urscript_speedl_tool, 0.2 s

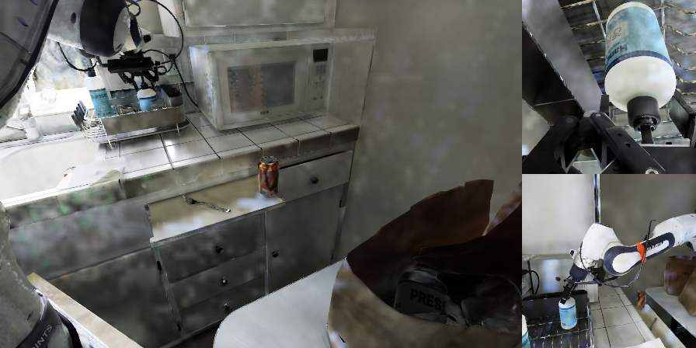R -459 189 1036, -9 87 49, -98 0 -19, 60. Camera 576, -2 50 87, 100 3 0

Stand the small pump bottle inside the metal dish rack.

speedl(in_tool([0.002, 0.000, 0.000, 0.00, 0.00, 0.00]), a=5)
rq_move(80)
